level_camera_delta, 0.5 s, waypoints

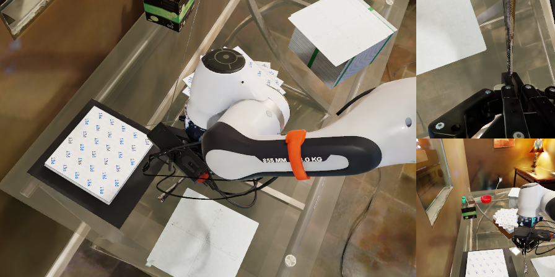R 7 787 311, -13 98 -17, -71 2 70, 6. Camera 801, 5 89 45, 100 -6 0

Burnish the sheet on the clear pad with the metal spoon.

R489498504503497501495
